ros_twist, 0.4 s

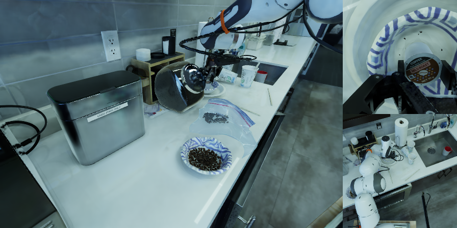R 769 -7 50, 17 1 -99, -3 100 1, 50. Camera 81 566 402, 75 -38 -54, -44 -90 1

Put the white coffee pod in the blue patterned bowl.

twist: {linear: {x: 0.002, y: 0.000, z: -0.001}, angular: {x: 0.00, y: 0.00, z: 0.00}}
gripper: {position: 0.010}
